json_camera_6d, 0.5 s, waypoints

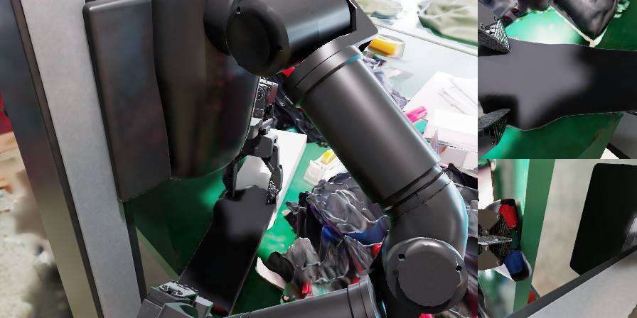R -72 259 830, 11 19 98, -93 -33 17, 0. L 25 97 1050, -12 96 26, -94 -19 28, 77. Camera 716, 0 -82 -57
{"right": {"position": [-0.072, 0.259, 0.830], "rotation": [-0.358, 0.924, -0.136, -0.927, -0.333, 0.173], "gripper": 0.000}, "left": {"position": [0.025, 0.097, 1.050], "rotation": [-0.317, 0.213, -0.924, -0.942, -0.189, 0.279], "gripper": 0.077}}

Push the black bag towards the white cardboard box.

{"right": {"position": [-0.072, 0.259, 0.830], "rotation": [-0.358, 0.924, -0.137, -0.927, -0.333, 0.173], "gripper": 0.000}, "left": {"position": [0.023, 0.104, 1.054], "rotation": [-0.318, 0.212, -0.924, -0.941, -0.193, 0.279], "gripper": 0.076}}
